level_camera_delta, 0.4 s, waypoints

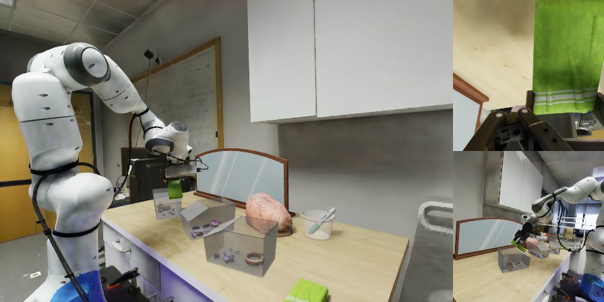R -271 195 1103, -23 77 59, -93 0 -37, 64. Camera 352, 0 4 100, 100 3 0

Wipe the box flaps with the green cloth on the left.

R455505480498500500461
